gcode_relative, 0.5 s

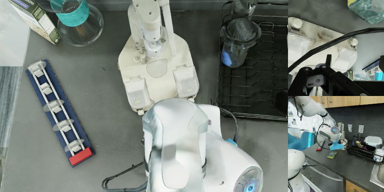R 520 39 97, 49 45 -74, -67 74 1, 82. Camera 323 -10 888, 31 11 -95, 3 -99 -10

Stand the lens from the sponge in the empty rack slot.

G91 G1 X-45.7 Y-1.6 Z-16.7 A0.3 B0.2 C9.9 S81.8
